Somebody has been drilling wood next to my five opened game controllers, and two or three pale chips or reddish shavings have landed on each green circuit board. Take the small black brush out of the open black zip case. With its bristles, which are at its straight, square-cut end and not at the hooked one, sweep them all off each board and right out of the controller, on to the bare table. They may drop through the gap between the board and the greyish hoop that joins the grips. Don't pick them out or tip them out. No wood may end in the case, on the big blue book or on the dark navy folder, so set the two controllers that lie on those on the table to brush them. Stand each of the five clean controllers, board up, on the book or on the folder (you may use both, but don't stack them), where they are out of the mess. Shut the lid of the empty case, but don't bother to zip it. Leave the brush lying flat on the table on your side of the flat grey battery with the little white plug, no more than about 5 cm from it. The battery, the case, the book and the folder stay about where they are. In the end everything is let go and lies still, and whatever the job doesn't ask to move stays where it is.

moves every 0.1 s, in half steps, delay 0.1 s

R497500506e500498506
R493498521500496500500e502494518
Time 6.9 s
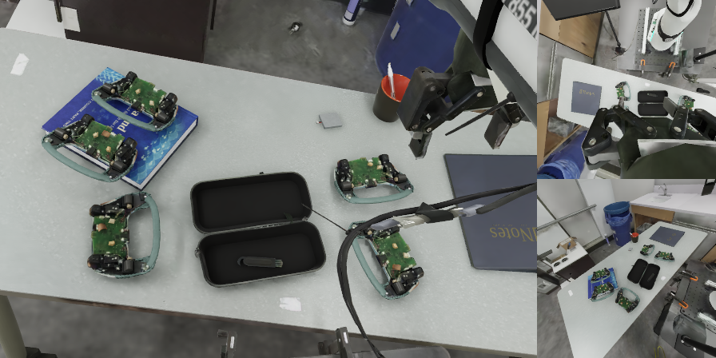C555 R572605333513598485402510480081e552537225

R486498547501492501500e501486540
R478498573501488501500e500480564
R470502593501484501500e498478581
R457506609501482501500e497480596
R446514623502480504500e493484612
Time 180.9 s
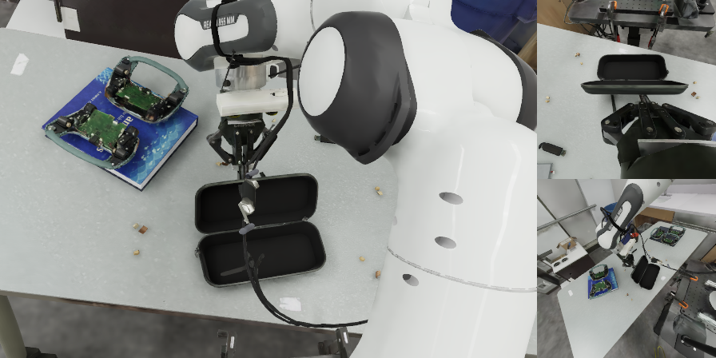C555 R526699379514582445403501476000e548573324

R510476446
R511484445
R513490443
R513500443
R511506447
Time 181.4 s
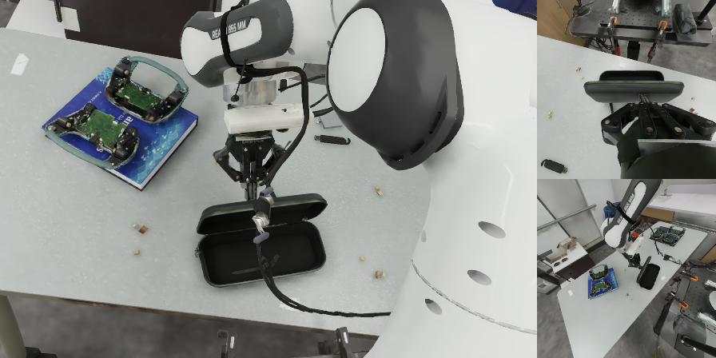C555 R530694366514582445403501476000e550562316

R508504466
R505506474
R504506476
R504508473
R504506479
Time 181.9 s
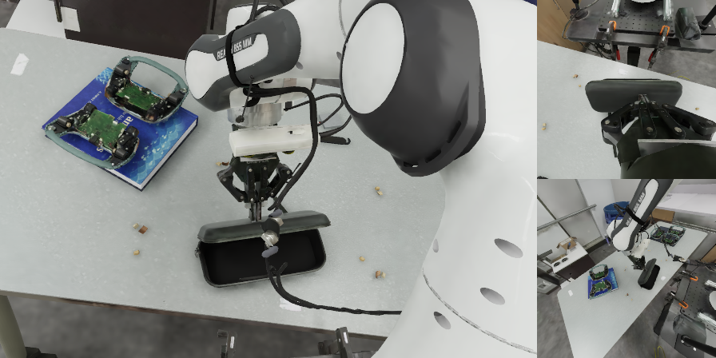C555 R532696358514582445403500476000e551558313

R504504484
R502506486
R501506484
R502504486
R504504484
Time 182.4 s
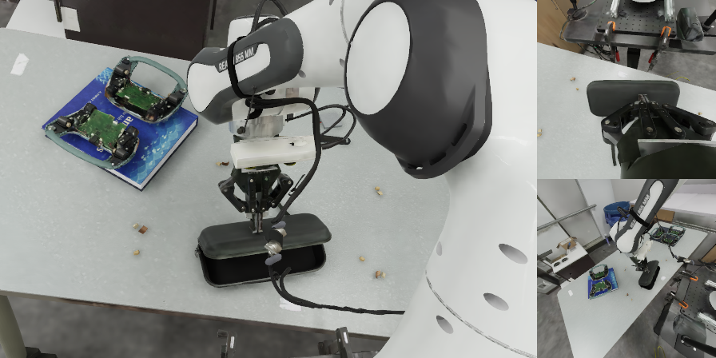C555 R532698354514582445403500476000e551557312

R503502491
R501502496
hold
hold
hold
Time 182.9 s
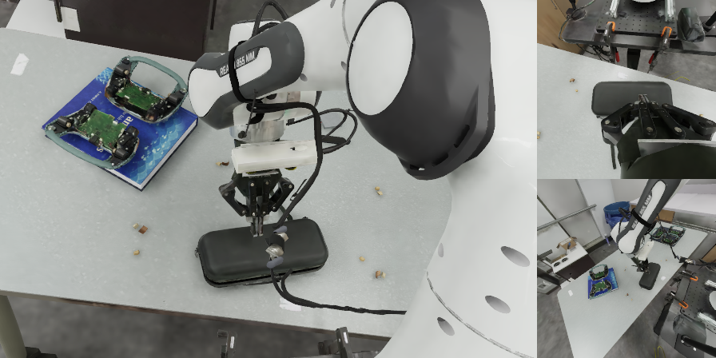C555 R533698353514582445403500476000e551556311

R496472510500500500531
R493446521501500501531
R490410540500500500540
R488398544499500501540
R491438527497500500540
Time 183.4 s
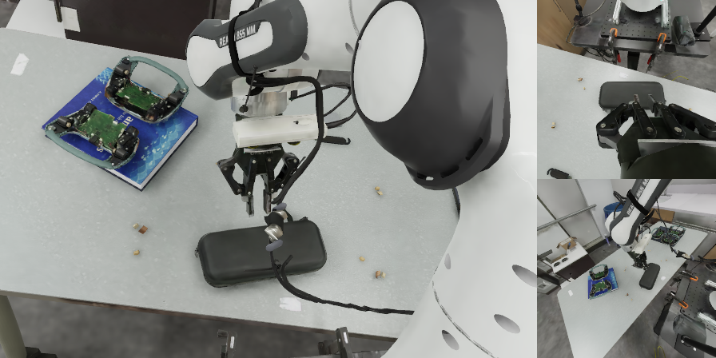C555 R531685359514583446403501476026e551553308

R496484504499500501540
R500514492500500500540
R500508497500500500533
R501496501500500500524
R500498500500500500515
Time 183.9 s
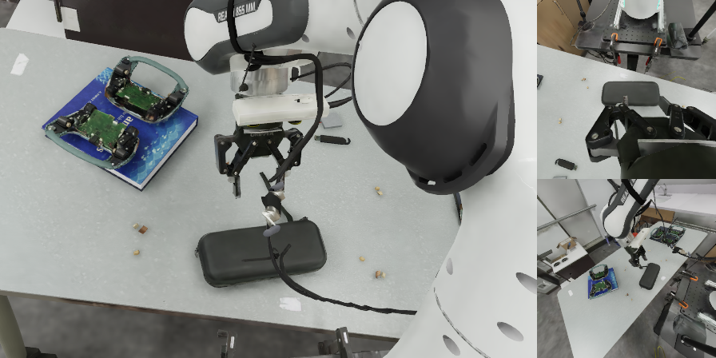C555 R530681361514583445403500476071e551552307

R500500500500500500506
hold
hold
hold
hold
